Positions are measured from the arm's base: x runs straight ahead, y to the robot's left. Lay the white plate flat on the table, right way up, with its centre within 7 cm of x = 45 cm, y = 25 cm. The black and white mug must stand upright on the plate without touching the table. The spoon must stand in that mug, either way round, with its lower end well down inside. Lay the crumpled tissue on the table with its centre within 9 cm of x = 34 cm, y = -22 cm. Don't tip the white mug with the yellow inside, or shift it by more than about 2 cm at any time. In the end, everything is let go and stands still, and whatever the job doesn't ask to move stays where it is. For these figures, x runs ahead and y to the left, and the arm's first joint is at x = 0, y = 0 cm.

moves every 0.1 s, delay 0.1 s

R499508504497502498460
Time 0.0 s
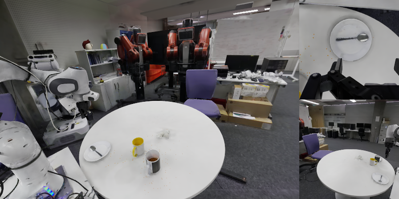C524 R394602408482598504425484564088e332502316

R498515509493504495460
R496527515489506491460
R495536519485508488460
R495542522482509487460
R495545523481510486470
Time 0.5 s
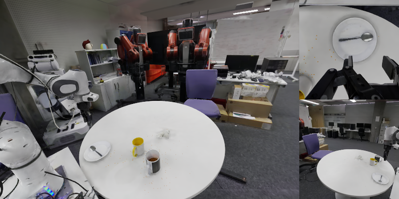C524 R391610412492599494429499571045e335499324

R498533519486507490480
R500532521486508490490
R502533522485509489500
R503525519488508491500
R500530522487508491500
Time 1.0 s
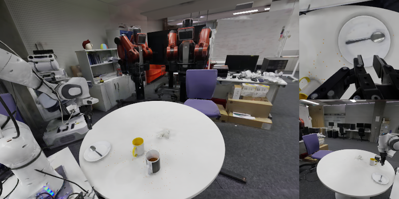C524 R389623418505597475438523575024e343495342

R500534524485509490500
R501527520488507492500
R497532523487508492500
R497534523484510491500
R499526519487508492500
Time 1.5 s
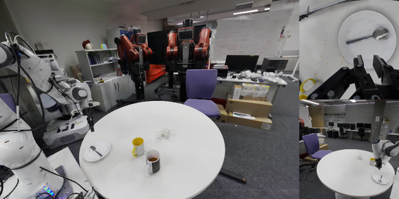C524 R388633424514591460448541575024e356496362

R496531522486509492500
R496534523484510490500
R497526519487508492500
R494532523486508491500
R495533523485508490500
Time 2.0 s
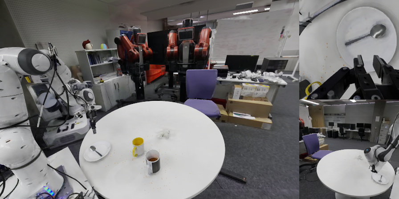C524 R386644430518582445460557572024e371504382

R497527519487507490500
R497527519487507491500
R499524517488506491500
R500521516489505491500
R500518514490505492500
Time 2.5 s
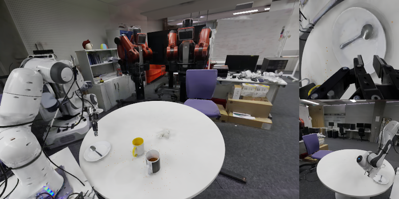C524 R384653436520571433472570566024e378517398

R501513511493503494500
R502510509494502494500
R503507507494502494500
R503505507494502494500
R502506507495502495500
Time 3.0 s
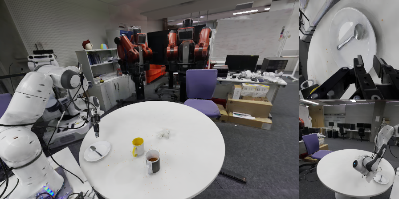C524 R383658438521565427478576562024e379526406

R501507507495502495500
R501507506495502495500
R501505504495501496500
R502502502496500497500
R502500501497500497500
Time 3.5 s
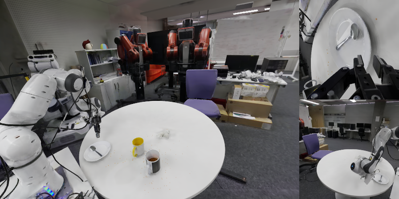C524 R383660440521562424482579559025e379531410

R503498501498500497500
R503497500499500497500
R503497500
R502498500
hold
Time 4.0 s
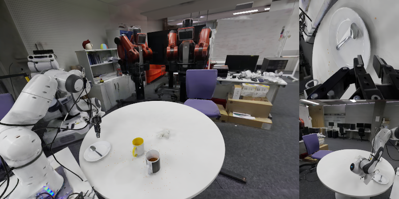C524 R383660440522561423483580558025e379532411

hold
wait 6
R500503498
R501505497
R501506497
R501508496
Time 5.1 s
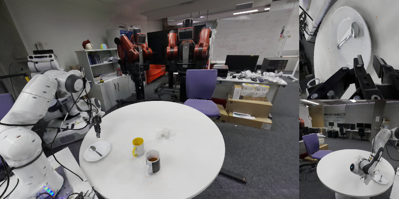C524 R384660440523560423484580558024e378532411

R501509496
R501508497
R501510497
R500511498
R500511498
